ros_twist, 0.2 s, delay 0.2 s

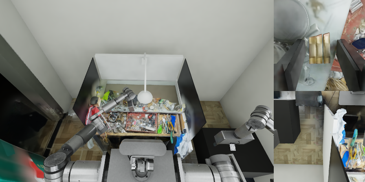R 183 -492 311, 2 0 -100, -1 100 0, 80. L 604 82 16, 3 -14 -99, -98 -21 0, 29. Camera -96 13 1143, 63 2 -77, 3 -100 0

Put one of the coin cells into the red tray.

right_twist: {linear: {x: 0.000, y: 0.000, z: 0.000}, angular: {x: 0.00, y: 0.00, z: 0.00}}
right_gripper: {position: 0.079}
left_twist: {linear: {x: -0.007, y: 0.119, z: 0.095}, angular: {x: 0.27, y: -0.02, z: -0.39}}
left_gripper: {position: 0.029}
